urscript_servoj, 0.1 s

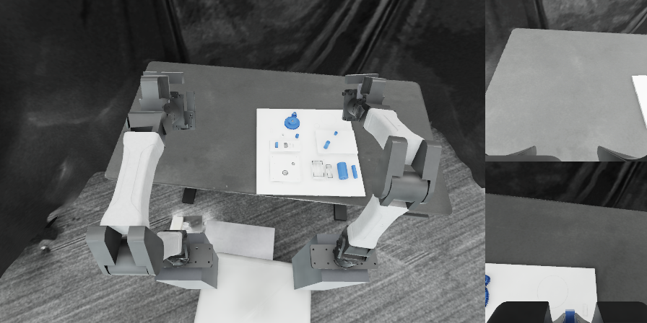R joints -8 104 72 -9 -5 -8, 474 -306 97, 75 -1 -66, 2 -100 4, 9. L joints 0 73 72 -41 0 1, 342 248 229, 75 -1 -66, -2 -100 -1, 74. Camera -131 50 871, 47 1 -88, 1 -100 -1
servoj([-0.1390, 1.8175, 1.2571, -0.1642, -0.0931, -0.1396]) # right
rq_move(225) # right
servoj([-0.0061, 1.2741, 1.2627, -0.7103, 0.0083, 0.0170]) # left
rq_move(0) # left

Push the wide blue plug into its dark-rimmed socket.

servoj([-0.0490, 1.7465, 1.1955, -0.1686, 0.0001, -0.0669]) # right
rq_move(255) # right
